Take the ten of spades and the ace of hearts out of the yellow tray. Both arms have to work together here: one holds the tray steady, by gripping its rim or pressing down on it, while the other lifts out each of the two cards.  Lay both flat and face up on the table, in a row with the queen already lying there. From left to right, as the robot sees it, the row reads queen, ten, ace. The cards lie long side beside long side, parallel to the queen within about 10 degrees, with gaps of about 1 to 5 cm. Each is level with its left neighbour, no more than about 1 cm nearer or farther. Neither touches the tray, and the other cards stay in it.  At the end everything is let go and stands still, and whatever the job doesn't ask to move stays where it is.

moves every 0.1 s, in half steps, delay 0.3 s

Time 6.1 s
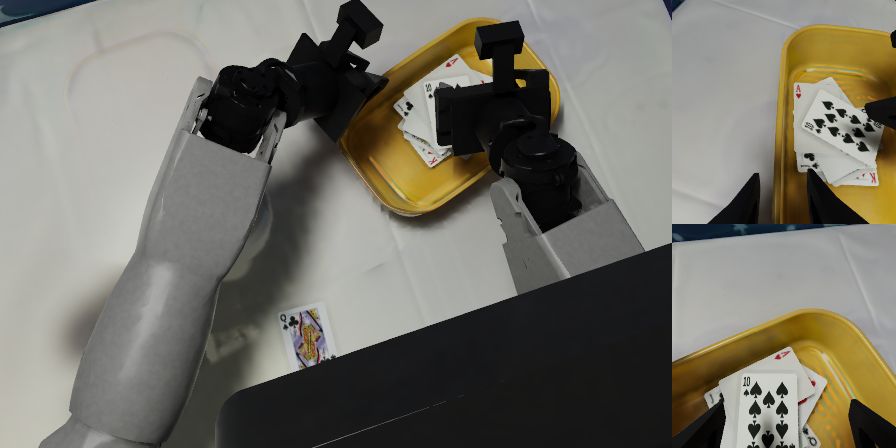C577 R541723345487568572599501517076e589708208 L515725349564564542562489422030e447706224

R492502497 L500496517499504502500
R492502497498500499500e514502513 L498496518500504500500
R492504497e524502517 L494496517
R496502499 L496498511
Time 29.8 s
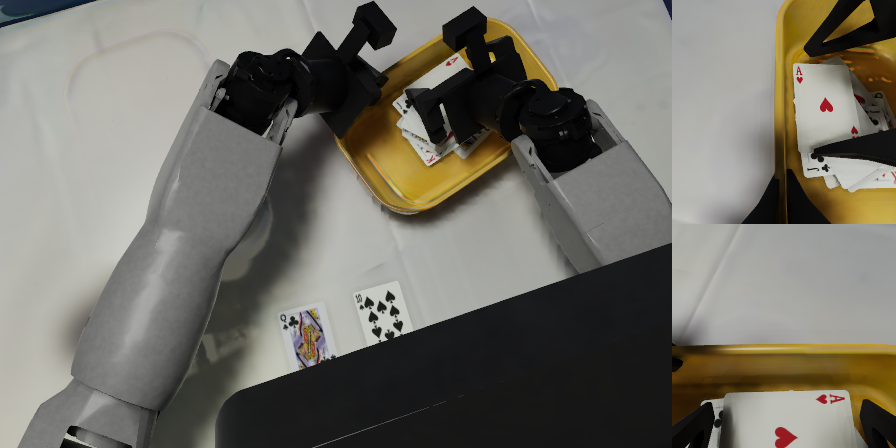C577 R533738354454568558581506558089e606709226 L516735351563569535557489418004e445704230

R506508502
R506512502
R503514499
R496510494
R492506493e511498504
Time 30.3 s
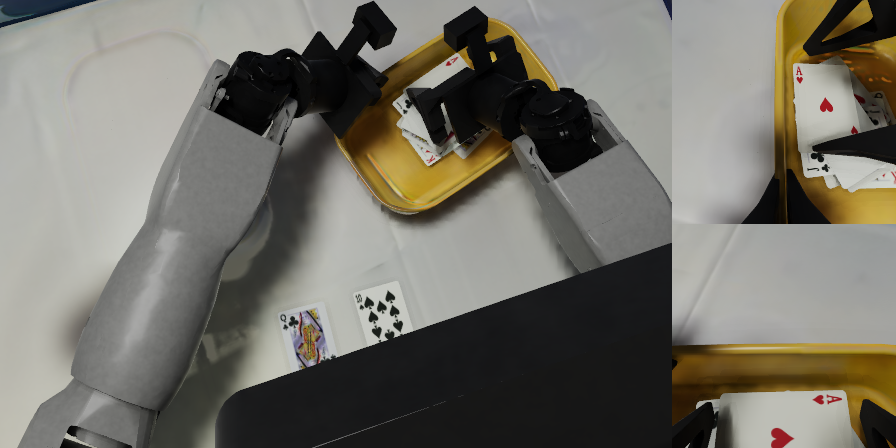C577 R534739355454567558582506557089e607708226 L516735351563569535557489418004e445704230

R492502493501498498500e513496505
R494502494502498494500
R501502498504500493500
R499502497504500495500
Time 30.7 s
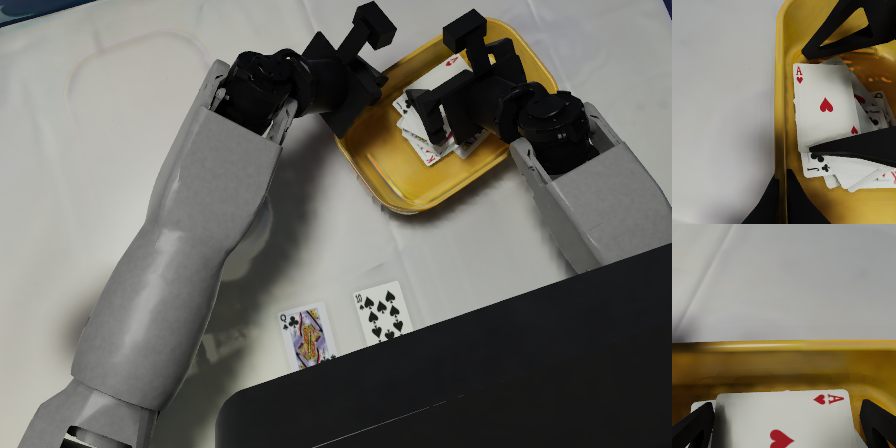C577 R532741354454568557581506558089e607708226 L516735351563569535557489418004e445704230

R495502496
hold
hold
hold
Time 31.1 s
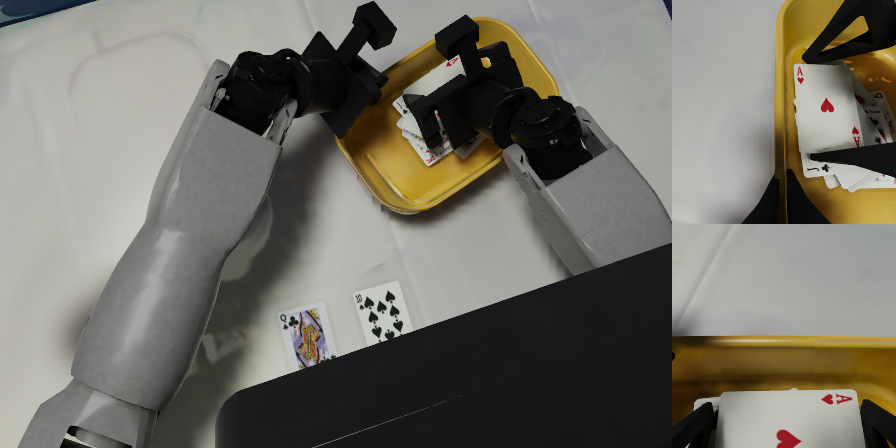C577 R532741354456568559581502558089e608708227 L516735351563569535557489418004e445704230

hold
R500502500
R500502500501500498495
R500502500500500500495
R499502497500500500495
R498500499500500500495
R500500500500500500495
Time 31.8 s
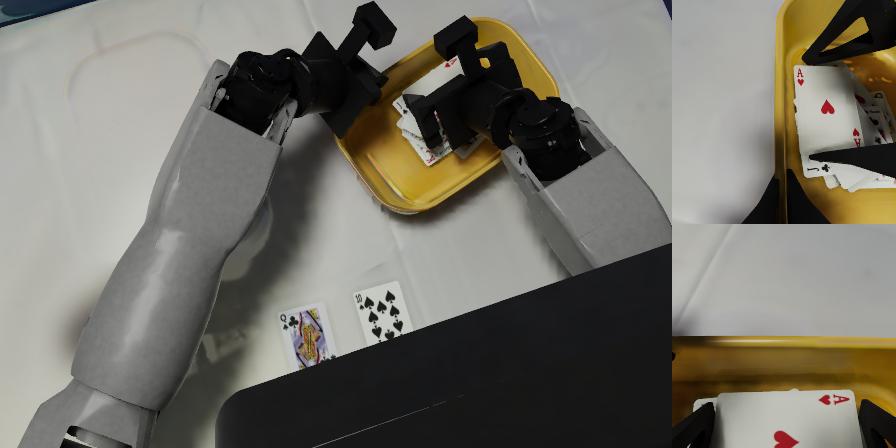C577 R533741354457568559582501558086e608708227 L516735351563569535557489418004e445704230

R501502498500500500495
R500500500500500500508
R500500500
hold
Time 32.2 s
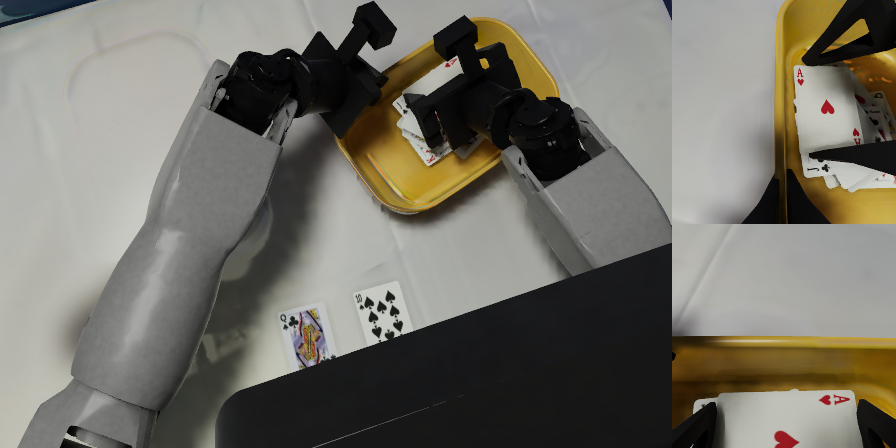C577 R533741354457568560582501558085e608708227 L516735351563569535557489418004e445704230

hold
R501480496501500503500
R504460493503500503500
R512438483509500505500
R519426477514500509500
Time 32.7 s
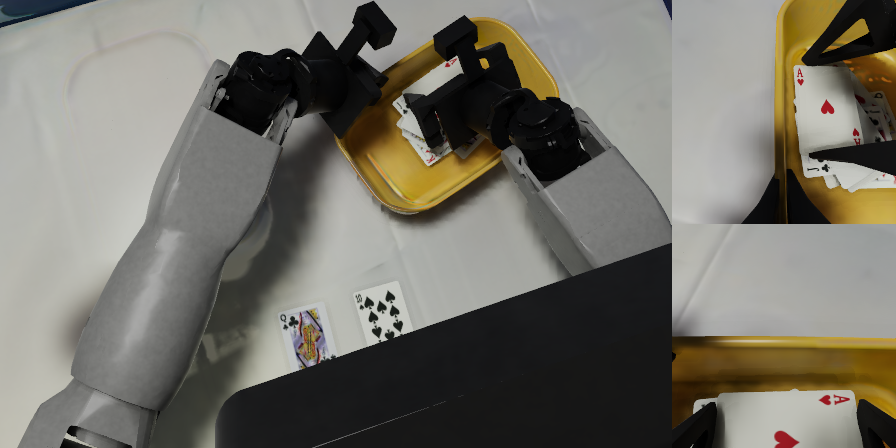C577 R532741354457568560582501558085e609708226 L516735351563569535557489418004e445704230

R522422467515500512500
R522424465515500512500
R512456477508500507500e528486474
R504486489e517492493
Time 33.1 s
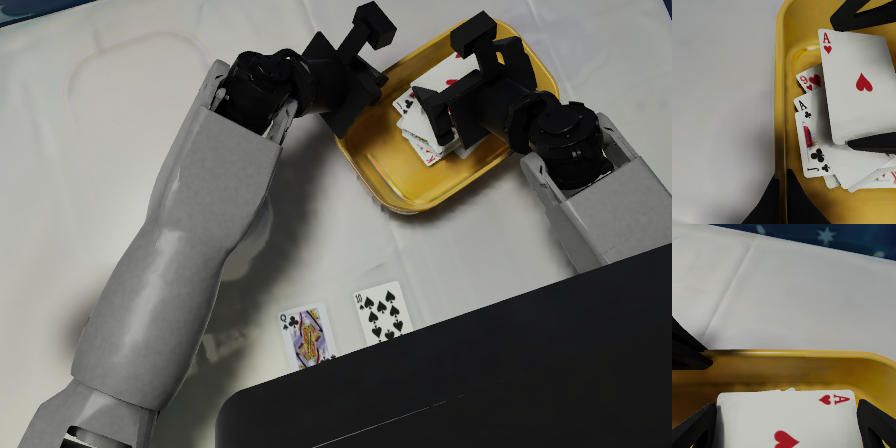C577 R535726350453559566582501558085e612706221 L516735351563569535557489418004e445704230

hold
hold
hold
R500498500503500499500e501500498
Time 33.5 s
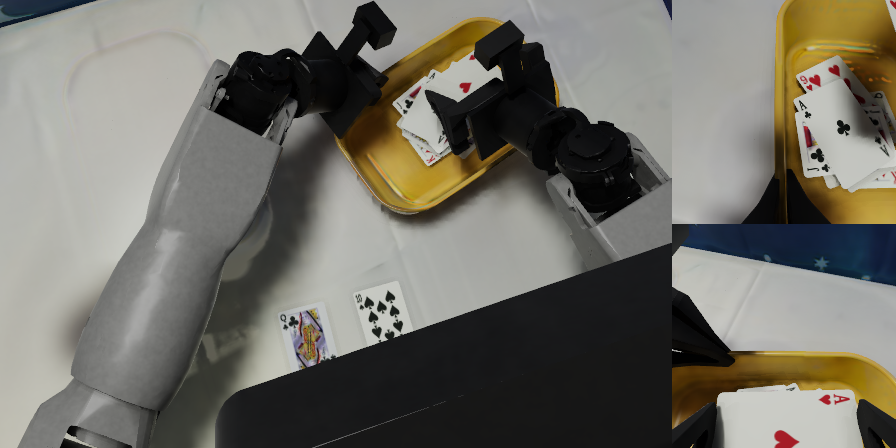C577 R537720347451555568581502558085e616704216 L516735351563569535557489418004e445704230

R498498493506496500500e503496491
R497498484511490498500e507492479
R494498468516484497500e512486466
R493500453519478494500e516480453
R489502439522472493500e519476445
R487506428523468489500e522472442
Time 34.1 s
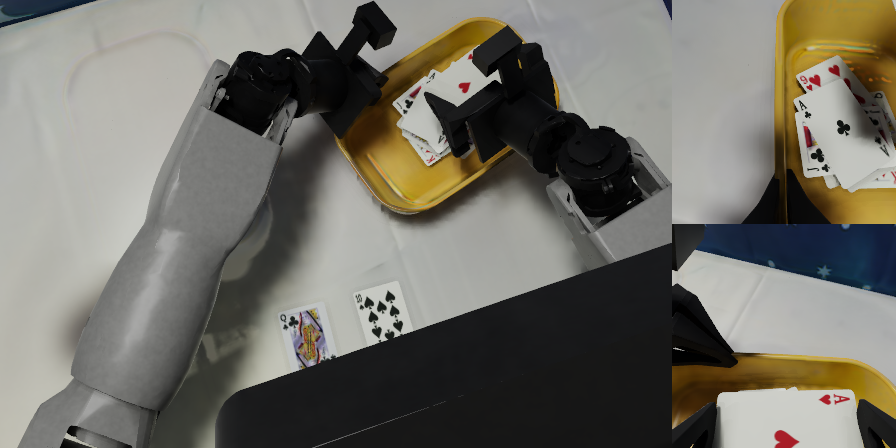C577 R536719345448550569578495563085e617703213 L516735351563569535557489418004e445704230

R486510413524462487500e523468438
R484516397523454482500e524464436
R488524388520452479500e524460436
R492532381517450476500e523460438
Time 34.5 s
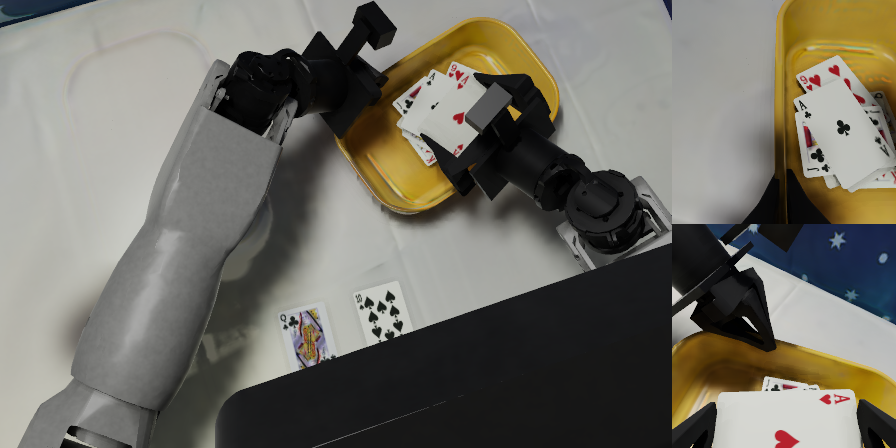C577 R532719332436543563560477576085e621698203 L516735351563569535557489418004e445704230

R498538377514448473500e522458442
R508542378512450472500e521458446
R514540384507454473500e519460451
R519538396505458474500e515464456
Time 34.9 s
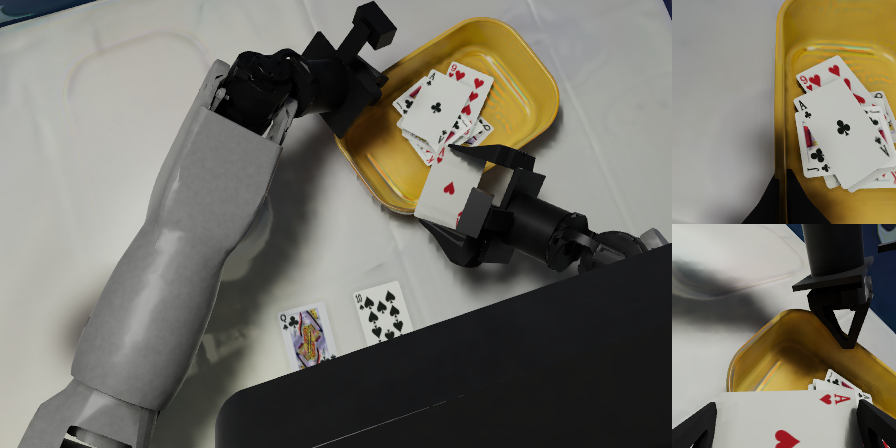C577 R530724309423547543524458588085e625691191 L516735351563569535557489418004e445704230

R521532414503464478500e514468467
R519526437503474484500e511476474
R514516460501486490500e506484483
R506506481499494496500e503492492
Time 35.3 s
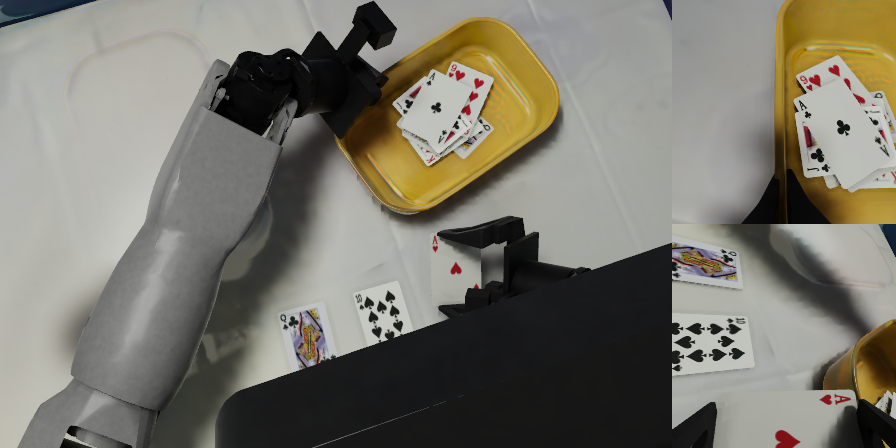C577 R533732289423560523489453587085e627684183 L516735351563569535557489418004e445704230

R502500494
hold
hold
hold
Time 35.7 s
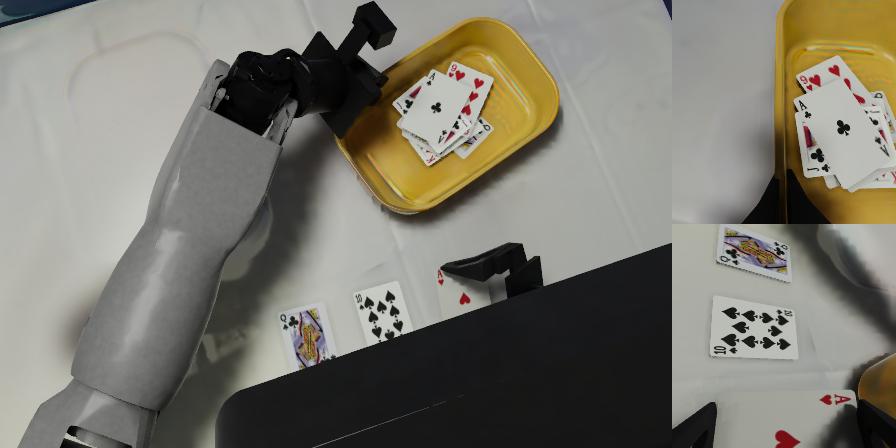C577 R534734284425563518482453586085e628682181 L516735351563569535557489418004e445704230

R501510498
R501518498
R501522498500498500500
R501514498
R498510499
R499512502
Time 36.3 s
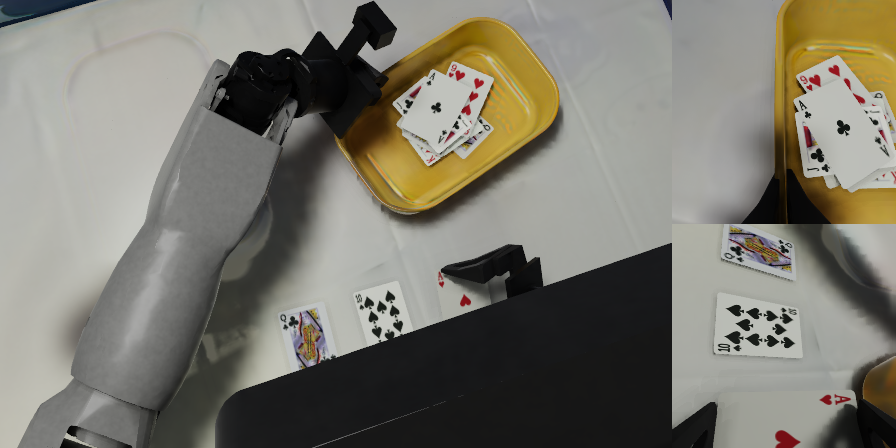C577 R535736283425563518481453586085e628682181 L516735351563569535557489418004e445704230

R499514502
R500514500e509502510
R498512499e511502510
R500508500
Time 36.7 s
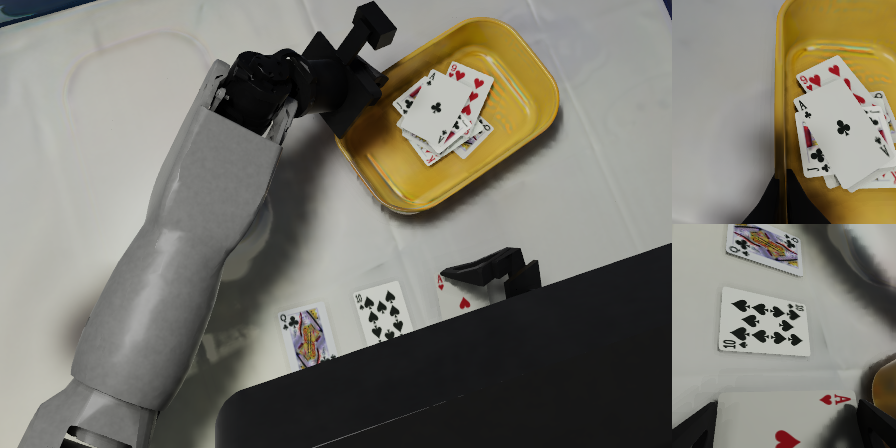C577 R535738283424563517480453586085e628682181 L516735351563569535557489418004e445704230

R501504503
hold
hold
hold
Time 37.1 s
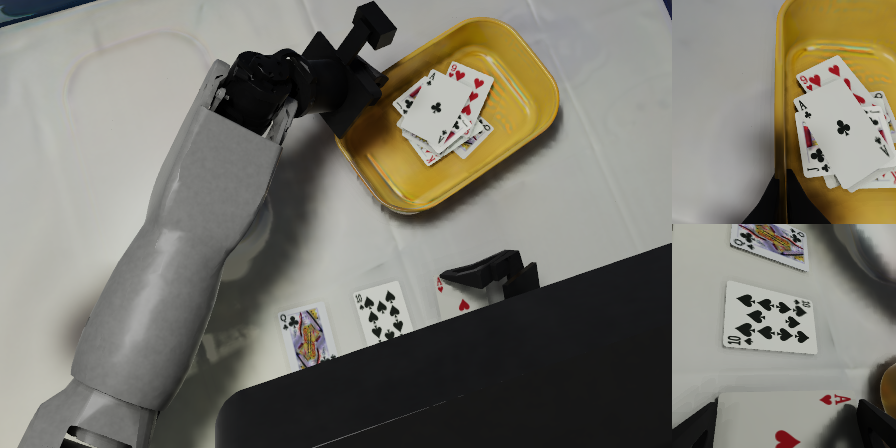C577 R535740283424563517480453586085e630682182 L516735351563569535557489418004e445704230

hold
R499502502
R497504501
R499502502500500500514 L500500500500500500524
R499502502500498500506 L500500500500500500524
L500500500500500500515
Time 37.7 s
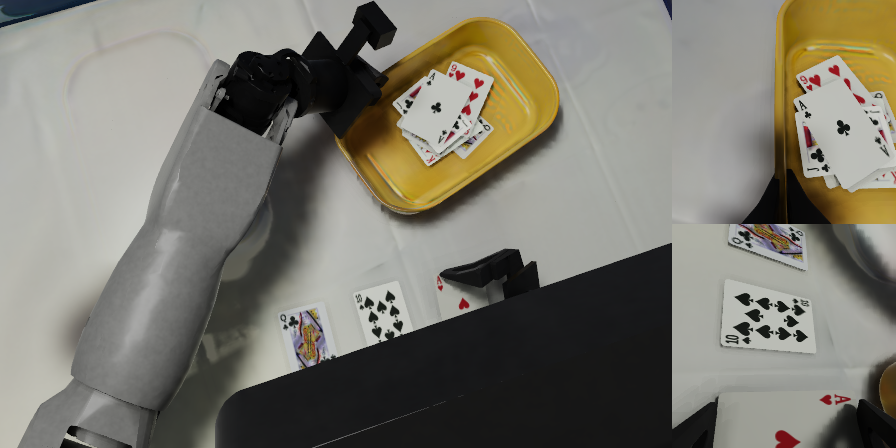C577 R535741283424563517480453586085e630682182 L516735351563569535557489418004e445704230

hold
hold
hold
hold
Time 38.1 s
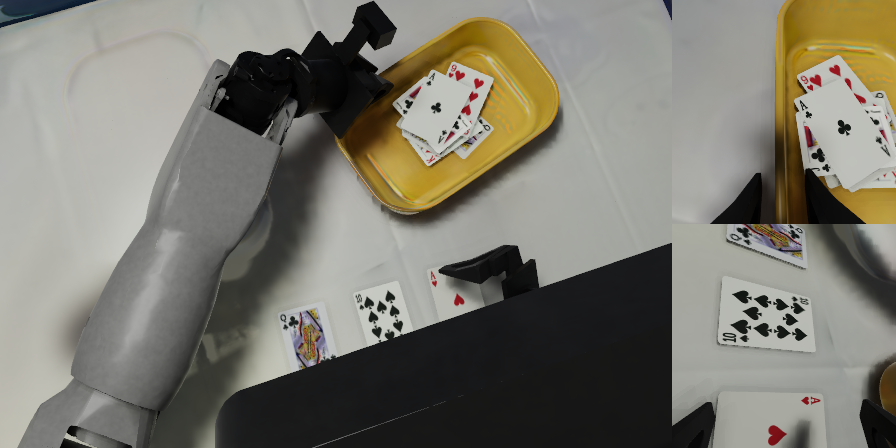C577 R535741284424563517480452586089e630683183 L516735351563569535557489419027e445704230

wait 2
R502494494 L500484500503500497500
R501488490 L497470501504500495500
R504474495504500501500 L496460501504500493500
R505464498506500502500 L494462500505498491500
R506456508508500501500 L492464499505498491500
R504450514508500501500 L497468497504500493500
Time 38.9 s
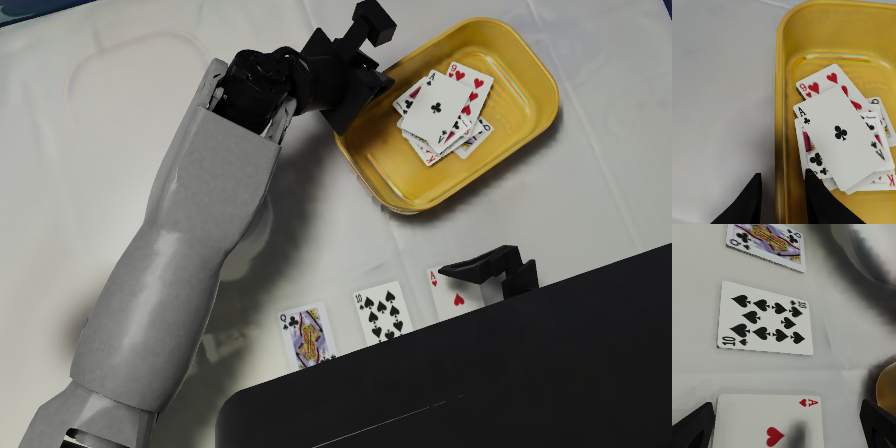C577 R535739283424563517480452585089e630682182 L516730351565567537557490418027e445704229

R502468511e515494505 L499482496
R501490503e513494505 L499492497
R503504499
hold
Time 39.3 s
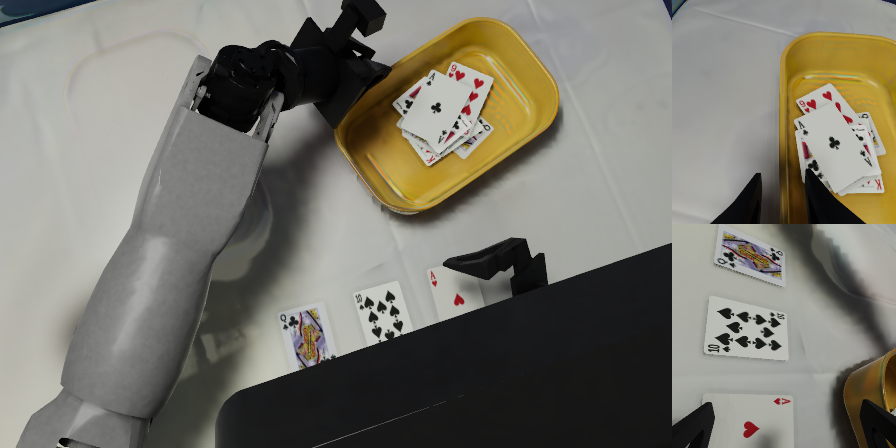C577 R535730285423560520480447583089e632680182 L515724352567563539557490419027e444704228

hold
hold
hold
hold
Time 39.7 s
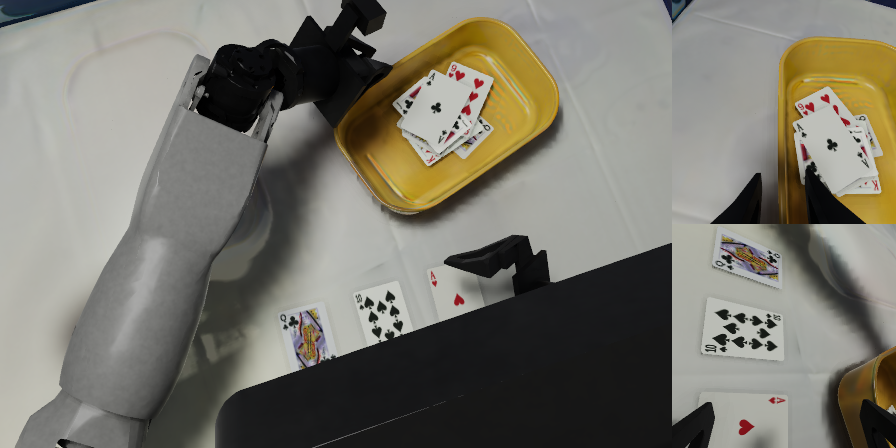C577 R535730285423561520479447582089e633680182 L515723352567562540557490418027e444704228

hold
hold
hold
hold
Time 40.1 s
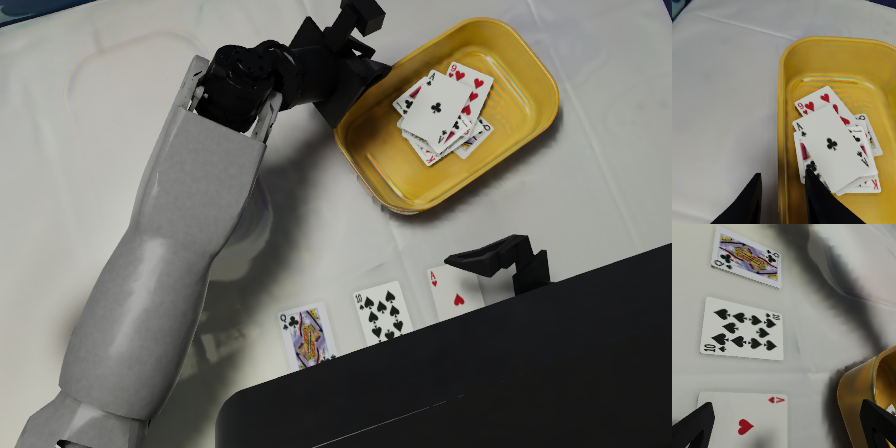C577 R535730285423561520480447582089e633680182 L515723351567562539557490418027e444704228

hold
hold
hold
hold
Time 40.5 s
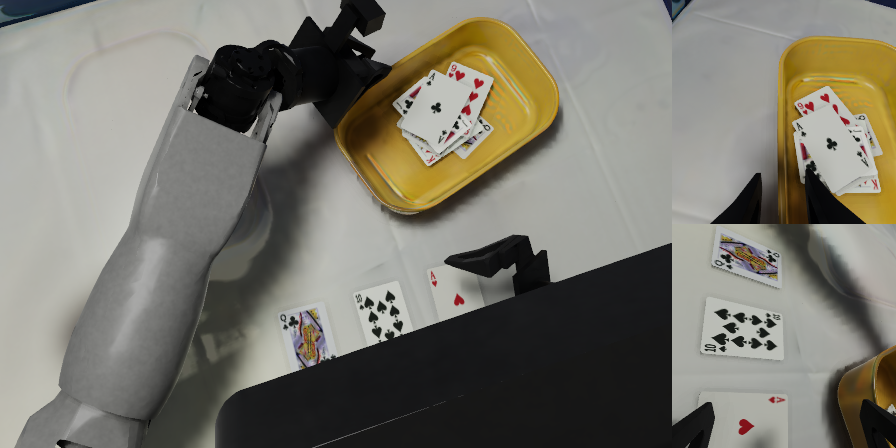C577 R535730285423561520480447582089e633680182 L515723351568562539557490418027e444704228

hold
hold
hold
hold
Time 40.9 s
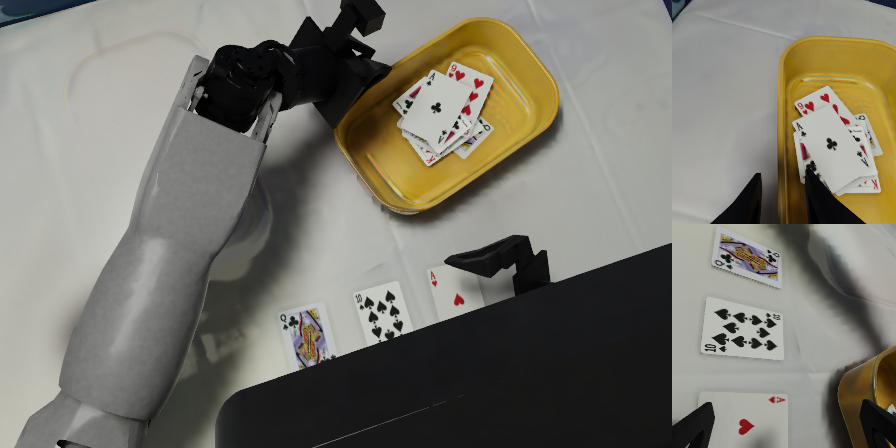C577 R535730285423561520480447582089e633680182 L515723351568562539557490418027e444704228

done
